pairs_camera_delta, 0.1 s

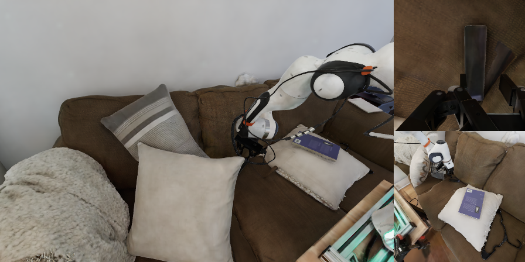R 278 146 1108, -12 79 60, -78 -45 43, 46. Camera 859, 5 -82 -57

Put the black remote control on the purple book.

position x=-7 y=+20 z=+10 rotation rx=-0.5 ry=-0.5 rz=-1.9 grip=-1
